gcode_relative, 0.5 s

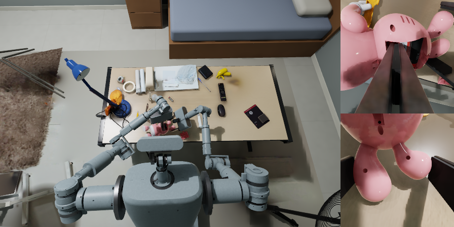R 467 -58 22, -9 64 -76, 98 21 6, 86. L 448 8 87, -21 -1 -98, 30 -95 -6, 0. Camera 23 -27 1402, 36 -2 -93, -5 -100 0

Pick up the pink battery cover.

T1 G91 G1 X1.3 Y-9.1 Z12.3 A0.1 B0.1 C-0.2 S88.0
T2 G91 G1 X7.6 Y-7.0 Z50.5 A-8.0 B-2.6 C-2.8 S0.0
